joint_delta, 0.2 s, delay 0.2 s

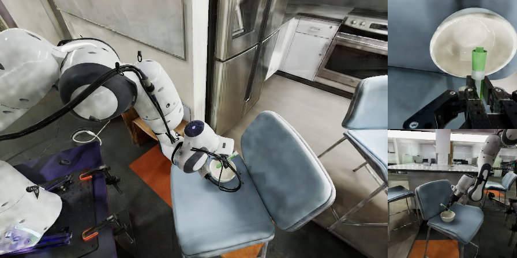R joints -4 62 -2 -103 -22 195 18, 695 -8 119, 47 4 -88, -1 100 4, 16. Camera 349 -415 849, 30 64 -71, 90 -44 -2

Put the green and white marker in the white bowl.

R504578495563509518504484
